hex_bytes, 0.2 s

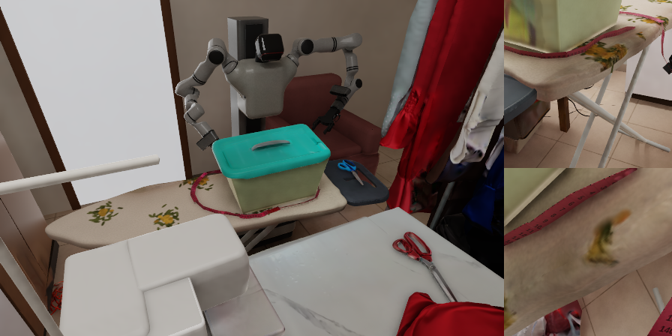R -62 718 1101, 62 69 -38, -76 65 -4, 1. L 340 608 1325, -61 50 -61, -71 0 71, 61. Camera 644, 0 53 85, 100 0 0

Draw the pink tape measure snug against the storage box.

7D65DA83984177D9FDFFF800800800800800800000
